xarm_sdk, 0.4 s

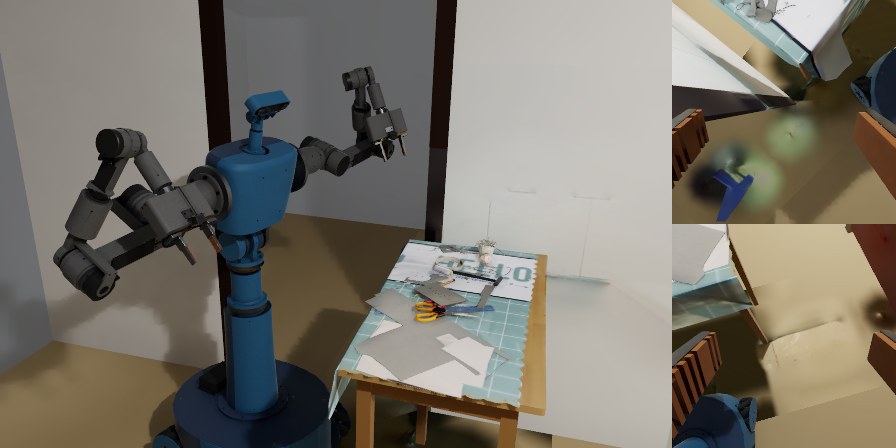R 351 -498 278, 66 1 -75, -2 -100 -3, 68. L 278 492 287, 39 -4 -92, -56 -80 -21, 68. Base. Camera 1268 -1351 790, -52 78 -34, 83 56 0
right.set_servo_cartesian([351.0, -497.5, 278.4, -177.6, -41.3, -2.6])
right.set_gripper_position(850)
left.set_servo_cartesian([278.4, 492.0, 287.5, -167.1, -19.5, -39.6])
left.set_gripper_position(850)
base.move(0.0, 0.0, 0.0)

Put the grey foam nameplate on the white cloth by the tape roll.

right.set_servo_cartesian([351.0, -497.4, 278.5, -177.5, -41.4, -2.6])
left.set_servo_cartesian([278.4, 492.1, 287.4, -167.1, -19.5, -39.5])
base.move(15.0, -11.6, -2.1)
